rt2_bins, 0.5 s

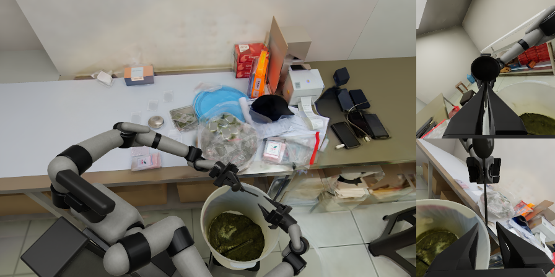R 369 -380 198, 31 94 -16, 82 -17 54, 34. L 341 -293 264, -24 -97 7, -83 17 -54, 4. Camera -61 -409 1140, 49 32 -81, 54 -84 0

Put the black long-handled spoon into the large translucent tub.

0 128 128 128 128 128 128 157 128 128 128 128 128 128 255
